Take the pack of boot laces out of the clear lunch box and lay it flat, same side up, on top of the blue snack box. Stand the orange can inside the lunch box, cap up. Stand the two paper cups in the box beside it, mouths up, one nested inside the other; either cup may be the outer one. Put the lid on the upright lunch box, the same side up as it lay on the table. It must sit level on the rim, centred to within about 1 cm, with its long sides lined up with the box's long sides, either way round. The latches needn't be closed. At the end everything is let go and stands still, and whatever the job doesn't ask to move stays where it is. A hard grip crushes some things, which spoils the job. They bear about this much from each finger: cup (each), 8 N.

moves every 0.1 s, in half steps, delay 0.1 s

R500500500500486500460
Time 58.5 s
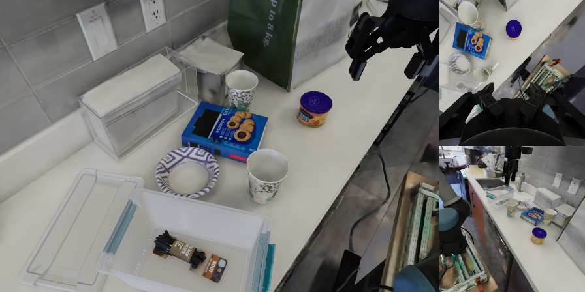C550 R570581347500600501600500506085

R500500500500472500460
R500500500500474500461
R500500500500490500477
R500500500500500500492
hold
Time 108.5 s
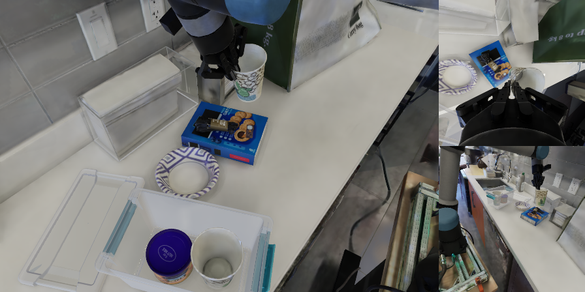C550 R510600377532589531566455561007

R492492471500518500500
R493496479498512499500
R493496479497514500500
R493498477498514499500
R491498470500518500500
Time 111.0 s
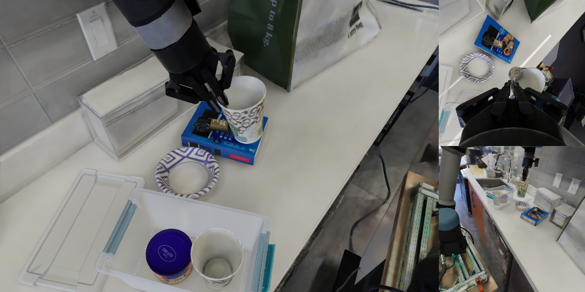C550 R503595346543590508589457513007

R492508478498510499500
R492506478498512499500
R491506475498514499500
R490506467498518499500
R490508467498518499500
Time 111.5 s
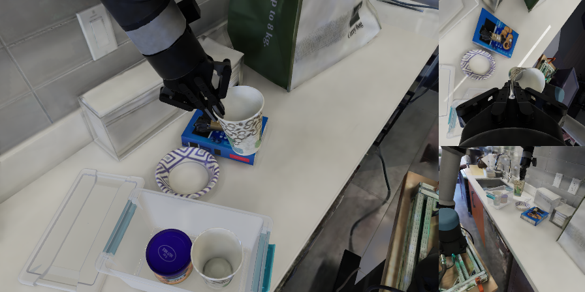C550 R502595340543590503590457503007

R490508467498518499500
R493508477498512499500
R493508477498510499500
R493508474500512500500
R490506467498518499500
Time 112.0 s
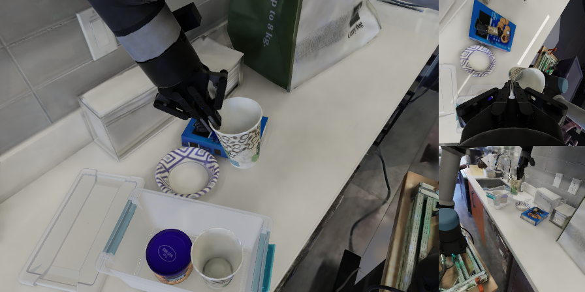C550 R500595334543590498590457493007

R490506467498518499500
R490506467498518499500
R493508477500512500500
R493506477498512499500
R493506474497512500500
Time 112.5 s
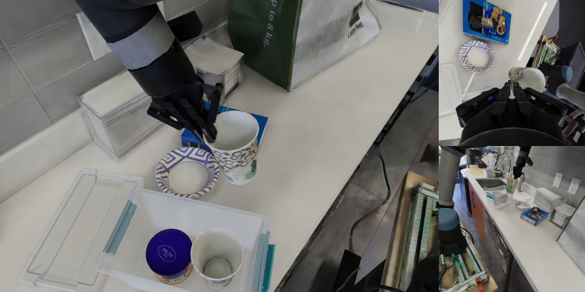C550 R498595327542590493589457482007

R492504465497516500500
R492506465500518500500
R493504467500518500500
R495504478500512500500
R496504476498512499500
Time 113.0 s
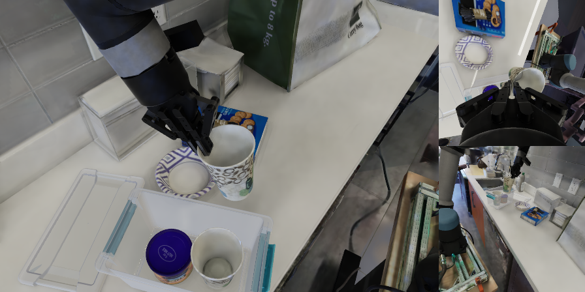C550 R497595321540591488586458472007

R494504472498514499500
R492504465498518499500
R490504467498518499500
R492504465500518500500
R493504477500512500500
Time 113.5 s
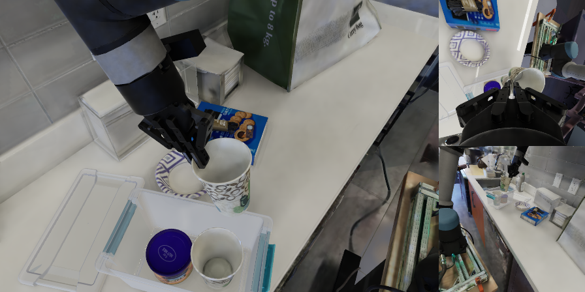C550 R495595314539590483582457462007

R494504475500510500500
R494504475498512499500
R492504465497518500500
R492504465497518500500
R494504469500514500500
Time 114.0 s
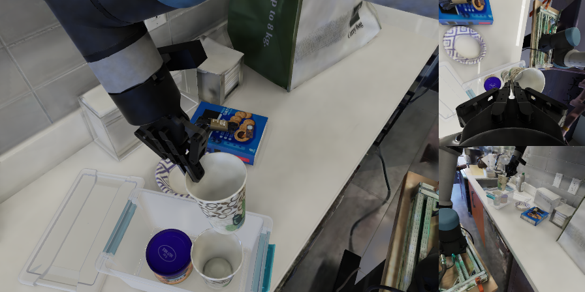C550 R493595308536591478578458453007

R495506473500514500500
R496506476500514500500
R497508478497514500500
R498510480498514499500
R500514484502508501500
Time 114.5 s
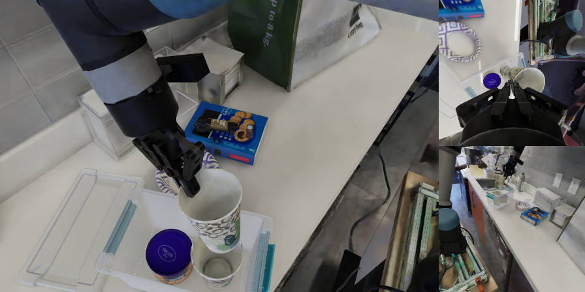C550 R492596303534591474572458445007

R498518486503504502500
R501524488503500505500
R503528490503500505500
R506532492503500505500
R505534494503500505500
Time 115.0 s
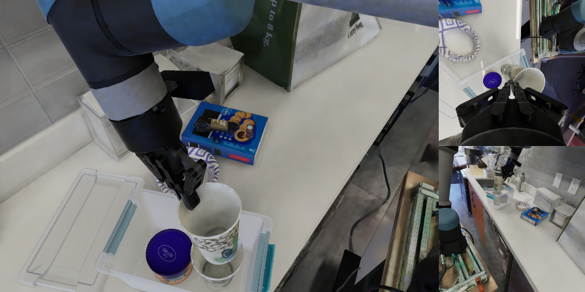C550 R492601300530592476572462442007

R507536495503500505500
R507534495505500507500
R507534495503500505500
R507534495505500504500
R507536495505500504500
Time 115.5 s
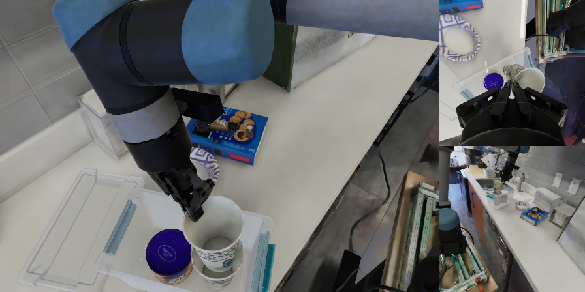C550 R493608299526594479574467441007

R507528495
R505528497502500504500
R502528497502500504500
R504534495503500505500
R504536495
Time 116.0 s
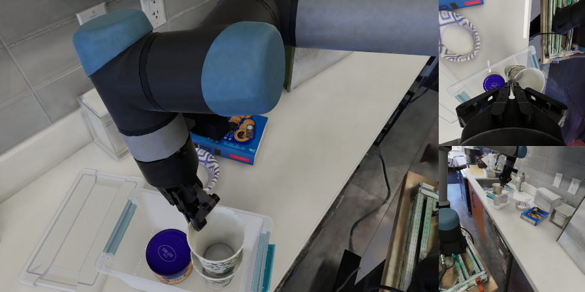C550 R494614299522596482575471440007

R505536497503500502500
R504534498503500502500
R504526498
R504518498
R503516500
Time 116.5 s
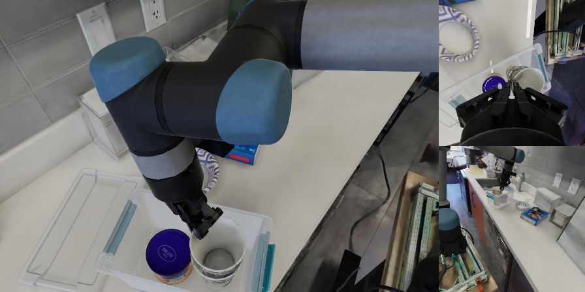C550 R495621298520597484575475439007

R501510498500500500509
R501506498500500500509
R499492502500500500508
R496480505
R495472506
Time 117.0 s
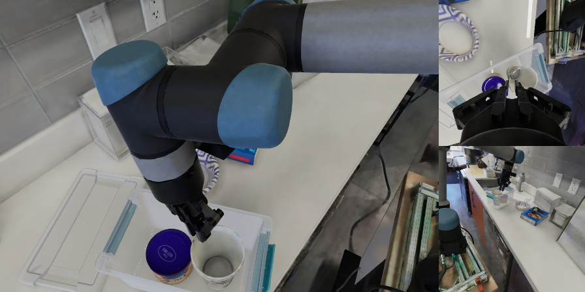C550 R494621298520597484576475439016

R495472506
R495472506500502500508
R495470506500502500508
R495470506500500500507
R496480505
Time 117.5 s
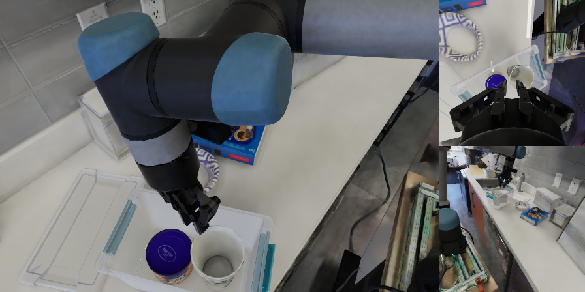C550 R493614299519597485575475439024

R498492503
hold
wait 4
R494502501500504500500
R477500500503510500500
R453498498507520501500
